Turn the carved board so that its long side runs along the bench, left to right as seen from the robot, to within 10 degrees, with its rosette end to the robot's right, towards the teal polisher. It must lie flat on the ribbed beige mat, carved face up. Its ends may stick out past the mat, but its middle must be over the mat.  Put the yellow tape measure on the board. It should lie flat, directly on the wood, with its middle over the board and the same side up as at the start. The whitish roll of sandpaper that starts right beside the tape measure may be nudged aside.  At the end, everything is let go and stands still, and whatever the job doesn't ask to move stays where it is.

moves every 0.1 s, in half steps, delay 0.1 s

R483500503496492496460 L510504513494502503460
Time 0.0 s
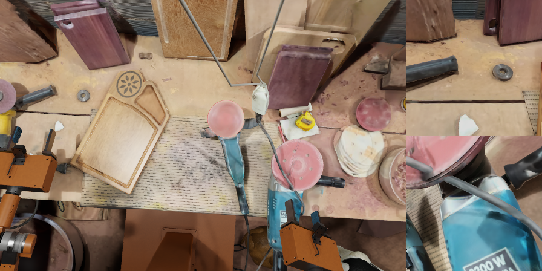C584 R570724222502562578584542465088e559706093 L383723274507537593600500493088e370717133

R466504506490484490460 L516504524490504504460
R445500513486472483460 L527504544484508504460
R427498517483464477460 L537510556477512506460
R421496523484462476460 L541506564479512507460
R421498526484462479460 L540504565479510507460
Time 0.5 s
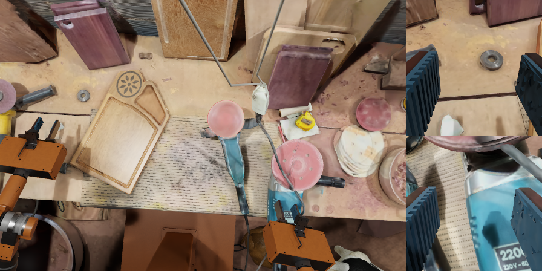C584 R554725224494574567596522483029e560714111 L392729284512555582599503484030e366719153

R417498527484464479471 L541504564479512507471
R412500528483464477483 L538504564480512506483
R405504533482460479495 L538506564479510507495
R403508536482460479500 L541506564479510507500
R395512540484462484500 L541506564477512506500
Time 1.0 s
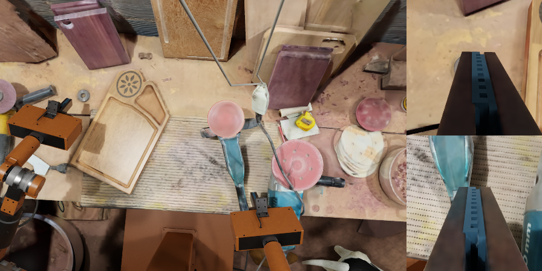C584 R532727231491587549599501516000e554720144 L403734300516574565596504472000e367714186

R386516544484462490500 L540508565477512506500
R388524544486466492500 L540506565479510507500
R390528546487468493500 L541508564477510506500
R391532544486468492500 L543508562477510506500
R394530544487470493500 L541506564477510506500
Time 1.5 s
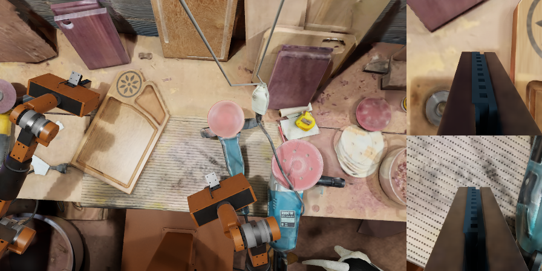C584 R503734243486593533589497546000e541715168 L414740315517589543592501460000e374701213

R393530543487470493500 L533500549484508504500
R391532541486470492500 L523498537490506504500
R393532543487470493500 L510500518
R393530543487470493500 L503492508
R419522530489478494500 L500496503
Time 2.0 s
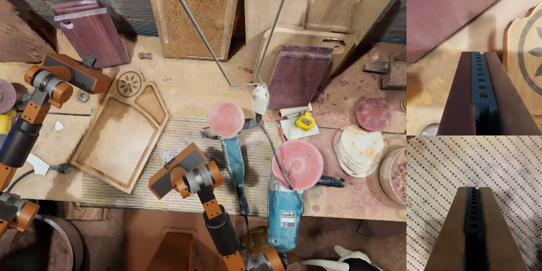C584 R474742256486598517572499569000e529705185 L420741322516593532589500455000e380690227

R442514519493484496500
R469510509496492499500
R492506497 L500496503
R499504496
R499504496
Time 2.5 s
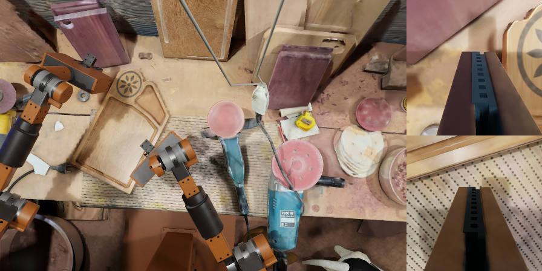C584 R467744259486598513567500574000e523699192 L420741322516593532589500455000e381691226

R499504496
R497504497
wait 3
R500534494 L508542491
R499566490501498499500 L517584483500498500500
R499570490 L510584482
R499564496 L503566492
R494542500 L504542496
R494522503 L508524494
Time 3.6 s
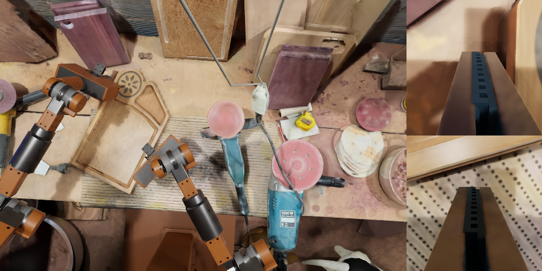C584 R465759257486598513567500574000e523701189 L422758321516593533590500456000e383694222

R489510506 L513512493
R483504509 L516504490
R486500497 L524500493501506499500
R491500483 L527500496500512500500
R491500472e507510487 L541502493499522499500
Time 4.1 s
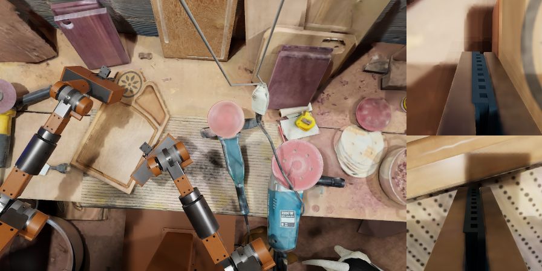C584 R463761258486598513567499575000e522701188 L426759319517593533588501453000e385694222

R490500462e507514482 L557500491499530499500
R487502459 L565498486500534500500
R482502453 L573498483500536500500
R480502452 L573500477500538500500
R477500455 L572498473500538500500
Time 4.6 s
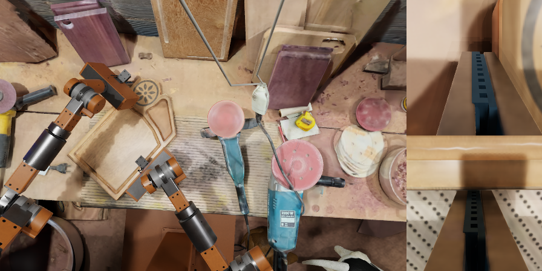C584 R459761246487598513567499574000e521704181 L444759315527593525568500426000e390691225

R473500459 L568500469500536500500
R470500462 L568498466500538500500
R467500465 L564500462500538500500
R465500468e490498493 L561500459500538500500
R462498473e489494500 L556500455500538500500
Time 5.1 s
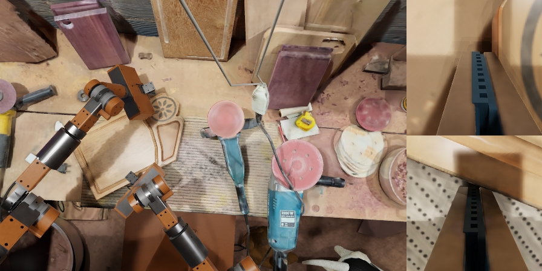C584 R451761235487598512567500574000e517705175 L462759306534593514537500407000e396688227

R462498476 L554500452500538500500
R458500480 L551500446499538499500
R456500485 L547498445500538500500
R463498489 L537500452500532500500
R469498492e489488514 L528500458499526499500
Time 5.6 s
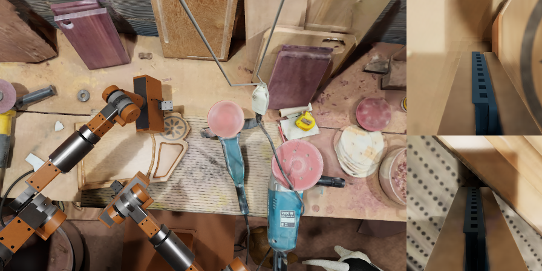C584 R440761230487598512566500575000e512702175 L475759292537593501503500400000e401686227

R480498497e499492518 L518500470500516500500
R490500501 L511502483500510500500
R496500501 L504502490
hold
hold
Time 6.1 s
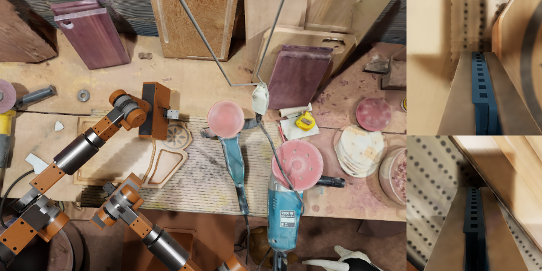C584 R437761229486598512566500575000e511701176 L478759288537593497494500400000e402686227

hold
R504476493 L499480504
R508454486 L494460511
R541438484501506501500 L472436514
R576428483503512503500 L452414520
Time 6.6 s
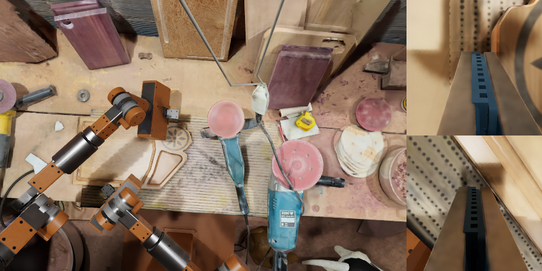C584 R441751227486598514567499574000e514703176 L476751288537593496492498400000e399687227

R600444490503516503500e568540491 L428434513503484497500
R615464495503518503500e578540493 L408458502504468493500
R619466500506518503500 L398472492503468492540
R620468498504520504500 L392480489501472493540
R623466498503520503500 L391478490501474493540
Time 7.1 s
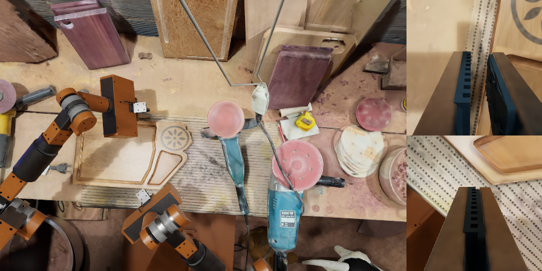C584 R471739226486597519579499562000e531712172 L452737289542590507515500401020e380695221

R620466498504520501500 L391478490503474494540
R619466497506520503500 L391478490501472496540
R620466498503518503500 L392478489500474494540
R620466498504518501500 L391476490503474494531
R620466498504520501500 L391478490503472494519
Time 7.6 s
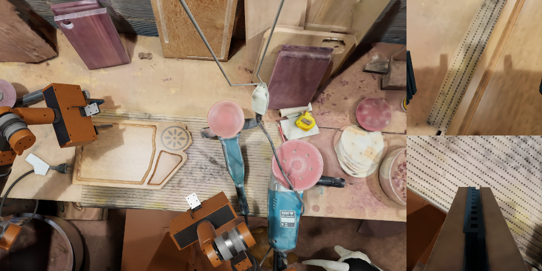C584 R504729224488596525589499546000e548716170 L423730286544588520540501408081e361702209

R620468498503522503500 L392478489501474493507
R623468501506524503500 L391476490501474496500
R624470500504522501500 L414480493501478496500
R624472500503520500500 L439486496501484496500
R624474503503520500500 L467494499501492499500
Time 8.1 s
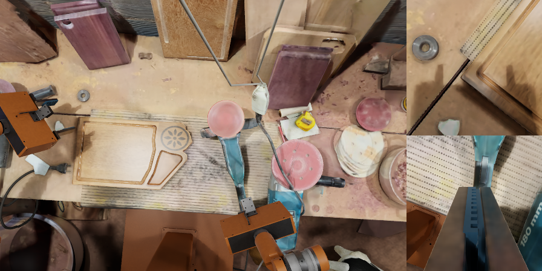C584 R537721224491595530596500528000e565717169 L399725284543585530558499419088e349704199

R624476503500520500500 L493500499
R626480507500522500540
R627480511501524499540
R617482535499526499540
R605484562497524500540
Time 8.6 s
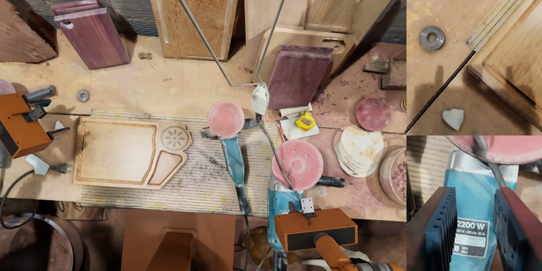C584 R569716227497595530600500507033e582713173 L397725284543585531559500419088e347704198

R575488589496512499540
R550492609493502499540
R527494617492500500530
R514494622493500501518
R509496624494500500506
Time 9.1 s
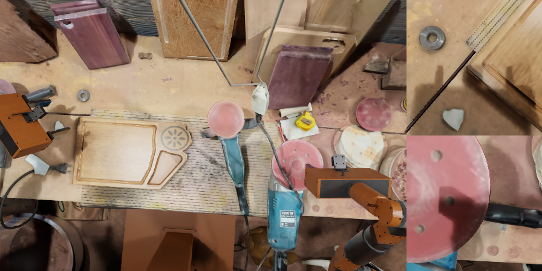C584 R583714256499597525600500501087e589704190 L397725284543585531559500419088e347704198

R507498623493500499500
R507526615492500500500
R504552606493500501500
R497586571
R496608541
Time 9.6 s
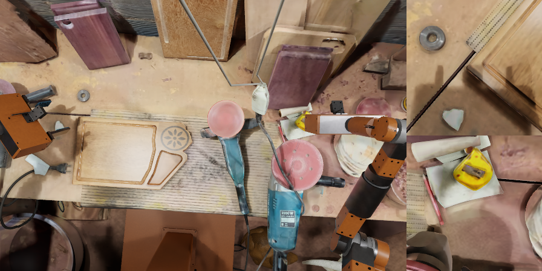C584 R585724286500598521600500501087e586695205 L397725284543585531559500419088e347704198

R497588517
R496560504
R497532500
R499508499
hold
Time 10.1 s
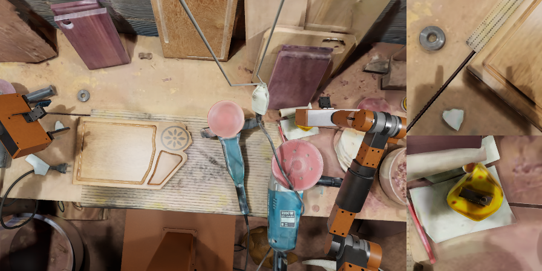C584 R584738288499598519600500501087e583697203 L397725284543585531559500419088e347704198

hold
R501534496492498500500
R501568490483496497500
R500578492484496499500
R500578494492498500500
R499556496
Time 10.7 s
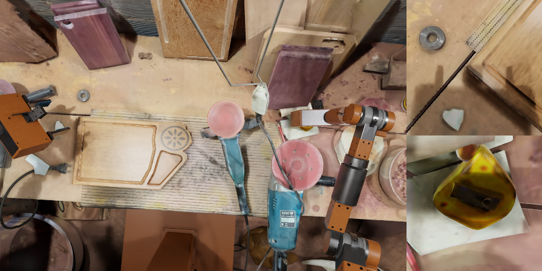C584 R585754287500599510600500503087e582697204 L397725284543585531559500419088e347704198

R497536497
R500520500
R500510497
R499506499500500500460
R500502500500500500460
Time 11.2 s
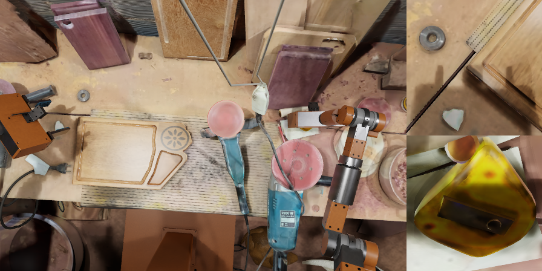C584 R584759287500600510600500503077e582698203 L397725284543585531559500419088e347704198

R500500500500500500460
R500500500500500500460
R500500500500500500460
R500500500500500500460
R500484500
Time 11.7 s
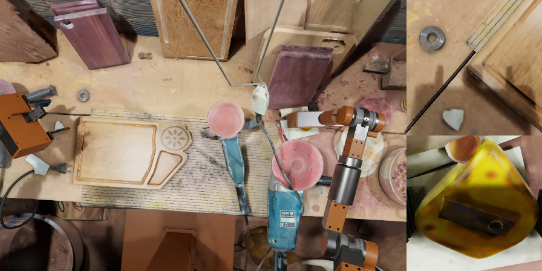C584 R584759287500600510600500503067e582698203 L397725284543585531559500419088e347704198

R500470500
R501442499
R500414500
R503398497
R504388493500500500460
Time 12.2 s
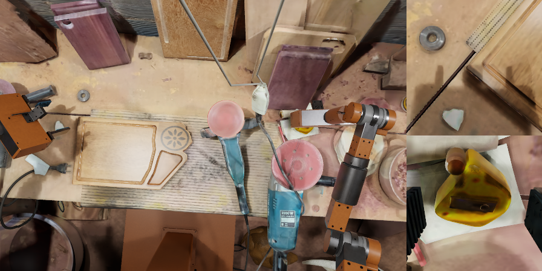C584 R584742285500600508600499504045e583696205 L397725284543585531559500419088e347704198

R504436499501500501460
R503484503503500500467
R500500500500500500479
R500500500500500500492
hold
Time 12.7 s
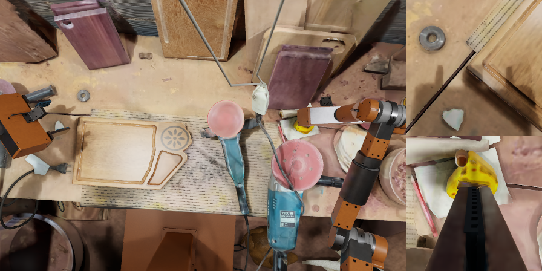C584 R584733285499600510600500504000e584693208 L397725284543585531559500419088e347704198

hold
R500504500503498500540
R499510499503494500540
R500514497503492500540
R500514497506490500540
R500514497507490501540
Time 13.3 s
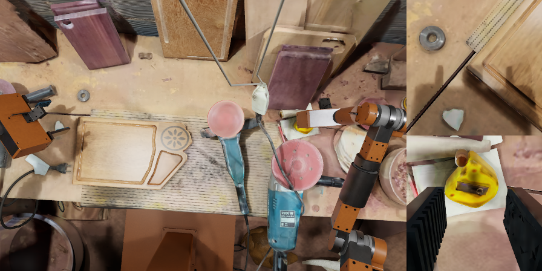C584 R584736285499599513600500510045e585695205 L397725284543585531559500419088e347704198

R500516497506492500540
R500514497503492500530
R500510497504492501518
R501508499503496500505
R501506499501498499500
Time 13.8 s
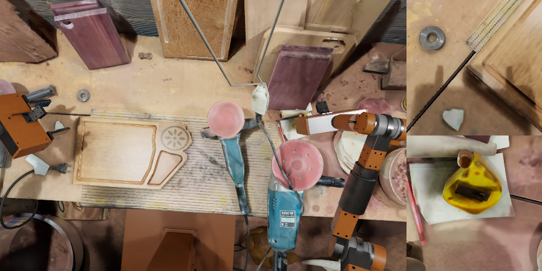C584 R584739284498599516599500516087e586698202 L397725284543585531559500419088e347704198

hold
hold
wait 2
R496534501489500500500
R493566501479500499500
R494574500487498499500
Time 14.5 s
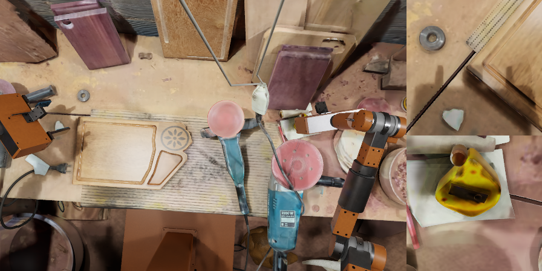C584 R584747284498600509599500516087e585698202 L397725284543585531559500419088e347704198

R497574500494498500500
R500556497
R499536499
R500520500
R499510499
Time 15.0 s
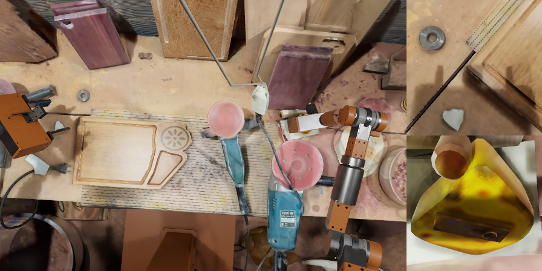C584 R584759285498600507599501517087e583698203 L397725284543585531559500419088e347704198

R500504500500500500460
R500502500500500500460
R500500500500500500460
R500500500500500500460
R500500500500500500460
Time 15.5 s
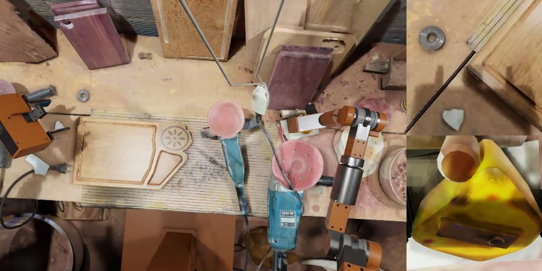C584 R584759285498600507598501517067e583698203 L397725284543585531559500419088e347704198

R500500500500500500460
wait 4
R499490499
R500480497
R501460499
R501440499
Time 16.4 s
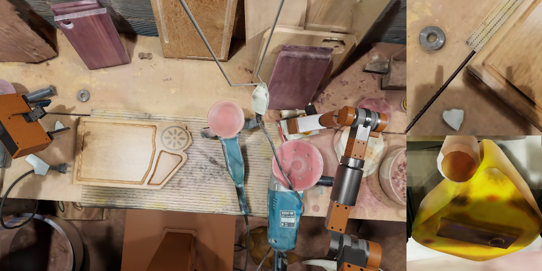C584 R583756284498600506598501518067e584697203 L397725284543585531559500419088e347704198

R503424500
R503412500
R504416501
R504428499
R503462500
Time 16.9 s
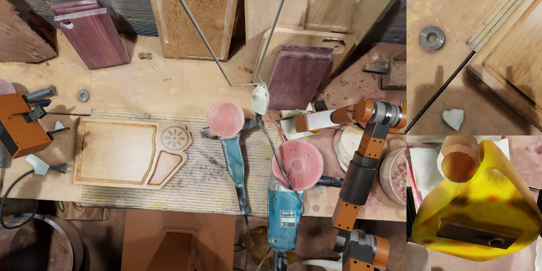C584 R584735283498600506598500518067e586694207 L397725284543585531559500419088e347704198

R501490501
R500500500
hold
hold
hold
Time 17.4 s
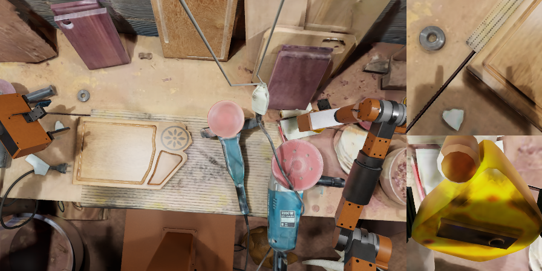C584 R584733283499600506598500518067e587692208 L397725284543585531559500419088e347704198

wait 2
R501470496
R501442493
R503412480
R501394465
R498424431510506499490
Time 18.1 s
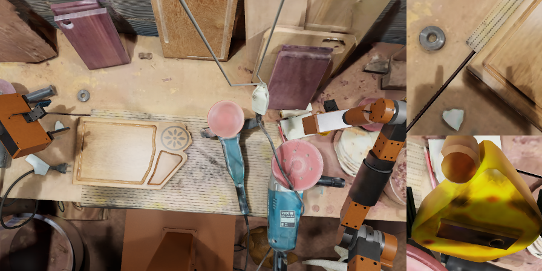C584 R584716277498600506598501518067e588692207 L397725284543585531559500419088e347704198

R496460400517510500490
R494488384516510501490
R493502380514510500490
R488506381516510501490
R486506381516510501490
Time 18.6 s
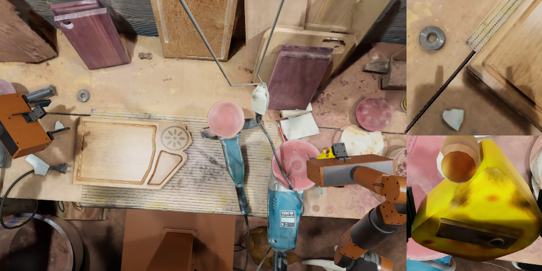C584 R581710248499598522600500508067e589703192 L397725284543585531559500419088e347704198

R464508388514508500490
R440510398516506501490
R414514425508490503490
R394518451500476500490
R383518479500476500490
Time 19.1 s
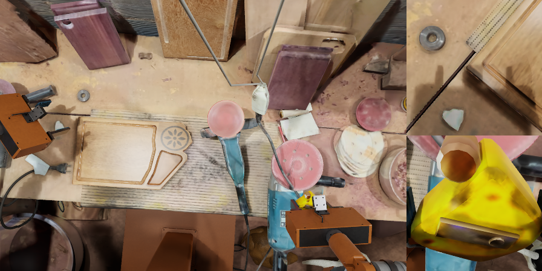C584 R563713225497595530599500512067e580713175 L397725284543585531559500419088e347704198

R376520495500478500490
R377522505500478500490
R378522512500480500490e442504504
R378526517496480499490
R383526521493478496490
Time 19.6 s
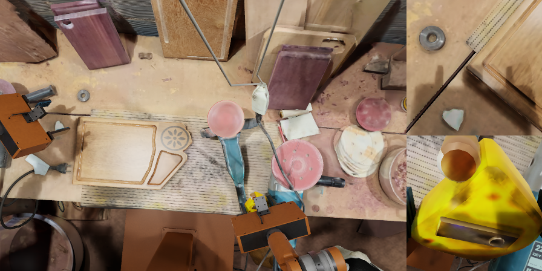C584 R531720227492596528595499531067e562715176 L397725284543585531559500419088e347704198

R381528526492476497490
R384528531490478496490
R386528536492480494490
R387528537493480496490
R388530536492480494490
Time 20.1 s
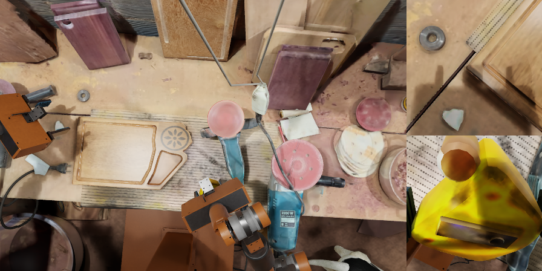C584 R500728236491598519587499549067e545710184 L397725284543585531559500419088e347704198

R387528537492482494490
R387528537493482496490
R388528536493480496490
R388528536492480494490
R388528538492482494490
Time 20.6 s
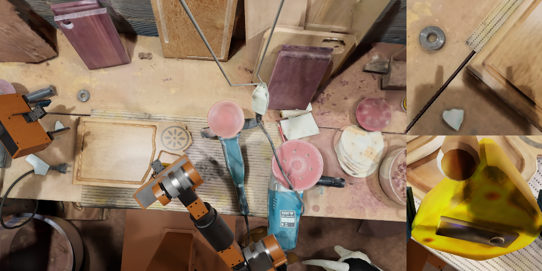C584 R470736246493599510577499563067e526699193 L397725284543585531559500419088e347704198

R398542534492482494490
R407558531490482493490
R439562519493490493490
R472560506496498493490
R487544504
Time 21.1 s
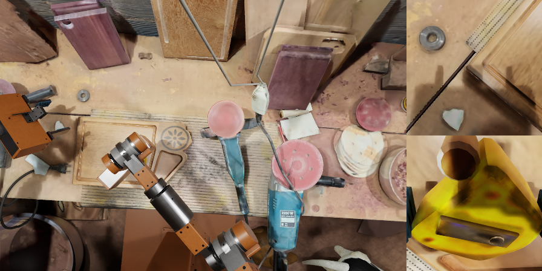C584 R450752253498600503570499572067e511685201 L397725284543585531559500419088e347704198

R494532500497500497490
R497520500
R499508499
hold
Re504496507
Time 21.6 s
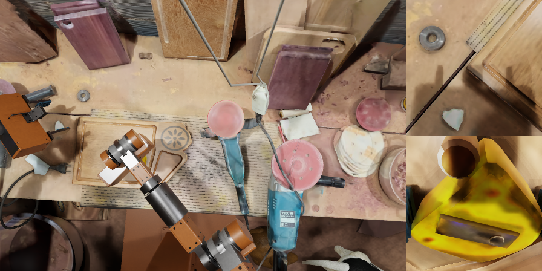C584 R449755254499600503570499572067e508682202 L397725284543585531559500419088e347704198

Re503496508
hold
hold
hold
hold
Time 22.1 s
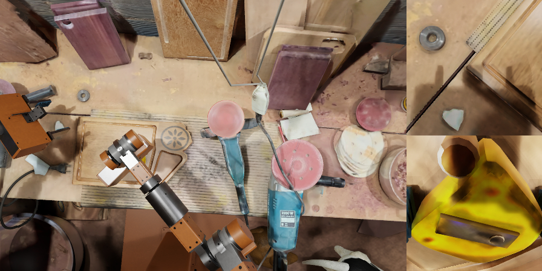C584 R448755254499600502570499572067e509682202 L397725284543585531559500419088e347704198

R500500500500500500521
R500500500500500500521
R500500500500500500517
hold
hold
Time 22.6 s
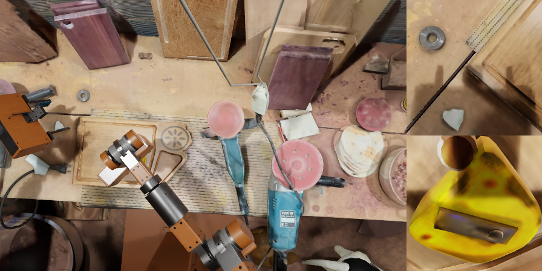C584 R448755254499600502570499572087e509682202 L397725284543585531559500419088e347704198

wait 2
R500484500
R500470500
R500446500
R503426500
R508426494510500513500
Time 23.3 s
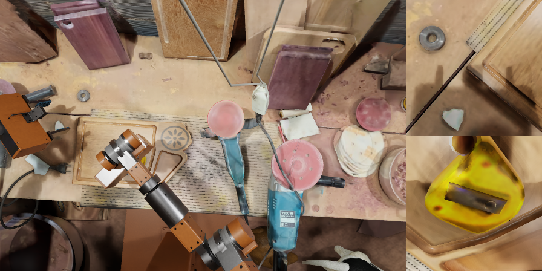C584 R449745253500600502569499572087e511684202 L397725284543585531559500419088e347704198

R517430489521498524500
R521454487518500521500
R517468489513500516500
R508484494507500507500e524516499
Re510502507
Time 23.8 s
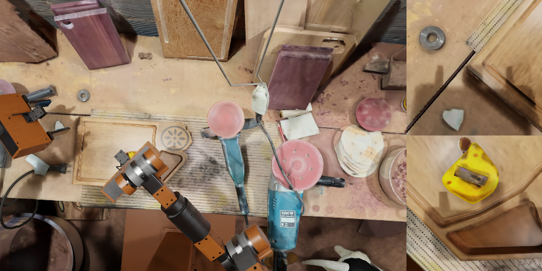C584 R452732250483597515569500572087e520694198 L397725284543585531559500419088e347704198

hold
hold
hold
hold
hold
